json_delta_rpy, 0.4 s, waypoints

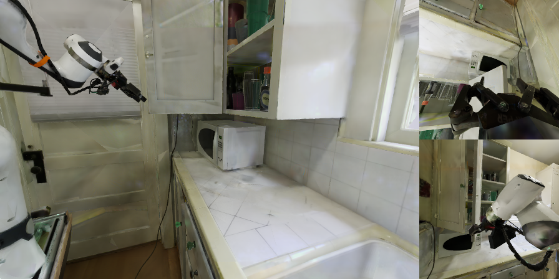R 438 347 409, 75 4 -66, -5 100 0, 89. Camera 209 -572 390, 56 80 -20, 82 -57 0

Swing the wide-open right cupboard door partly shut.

{"arm": {"position": {"x": 36.6, "y": 15.7, "z": 7.0}, "rotation": {"roll": -0.1, "pitch": 0.7, "yaw": -1.0}, "grip": 1.00}}
